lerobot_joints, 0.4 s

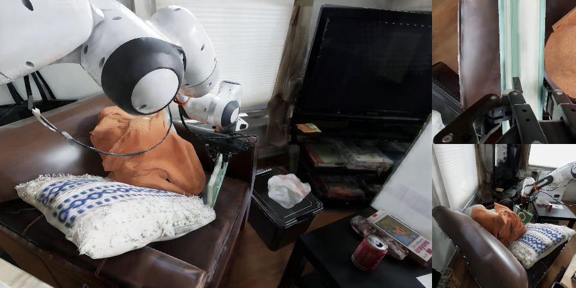R joints -31 72 26 -68 -27 131 -8, 715 -162 348, -1 7 -100, -9 99 7, 24. Camera 35 -389 861, 81 29 -50, 37 -93 5
{"j1.pos": -31.1, "j2.pos": 71.7, "j3.pos": 25.6, "j4.pos": -67.6, "j5.pos": -27.3, "j6.pos": 131.4, "j7.pos": -7.9, "grip.pos": 28}

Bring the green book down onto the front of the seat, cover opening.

{"j1.pos": -28.7, "j2.pos": 71.5, "j3.pos": 25.5, "j4.pos": -68.0, "j5.pos": -27.6, "j6.pos": 131.1, "j7.pos": -4.9, "grip.pos": 0}
